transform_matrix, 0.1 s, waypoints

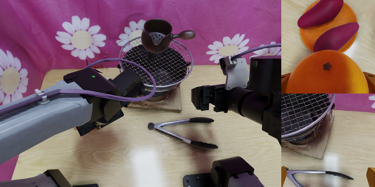R 214 -208 215, 76 7 -65, 9 -100 0, 92. L 201 129 127, 41 26 -88, 49 -87 -3, 73. Camera -49 44 585, 58 -10 -81, -9 -99 6
right matrix: 0.642 0.089 0.761 0.214 0.060 -0.996 0.066 -0.208 0.764 0.003 -0.645 0.215; gripper: 0.092
left matrix: 0.774 0.486 0.406 0.201 0.412 -0.873 0.261 0.129 0.481 -0.035 -0.876 0.127; gripper: 0.073

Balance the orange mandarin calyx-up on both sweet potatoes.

right matrix: 0.645 0.079 0.760 0.214 0.053 -0.997 0.059 -0.209 0.763 0.002 -0.647 0.215; gripper: 0.093
left matrix: 0.717 0.500 0.485 0.211 0.413 -0.866 0.283 0.135 0.562 -0.003 -0.827 0.141; gripper: 0.068
